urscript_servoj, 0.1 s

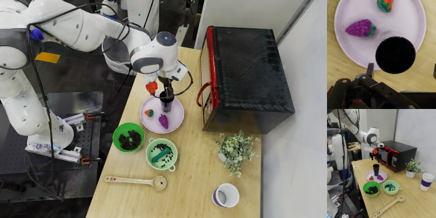R joints 31 10 -16 -124 5 136 -1, 546 147 188, 1 2 -100, -18 98 2, 88. Camera 491 -404 1056, 4 46 -89, 100 -7 1
servoj([0.5373, 0.1722, -0.2851, -2.1647, 0.0892, 2.3781, -0.0130])
rq_move(0)

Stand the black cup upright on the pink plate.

servoj([0.5445, 0.1872, -0.2944, -2.1441, 0.0710, 2.3495, -0.0023])
